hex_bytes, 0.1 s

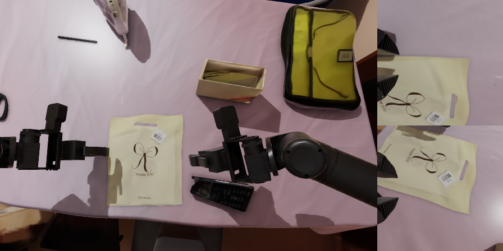R 50 734 22, -49 87 3, 84 46 29, 28. L -252 817 40, 48 88 1, 88 -48 0, 30. Camera 861, 3 99 16, 100 -3 0

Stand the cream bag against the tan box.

8557E28EB8097C5960AF0800800800800800800AF6
